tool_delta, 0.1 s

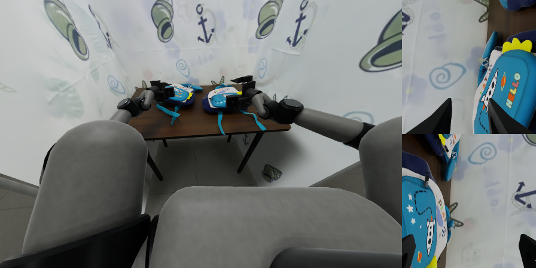R 148 240 505, -50 19 85, -9 -98 17, 89. L -169 275 611, 52 16 84, 11 96 -25, 32. Base. Camera 426, 0 72 69, 100 0 0

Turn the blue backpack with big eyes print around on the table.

R490490477499511498500 L494514477489496510531 B500500500
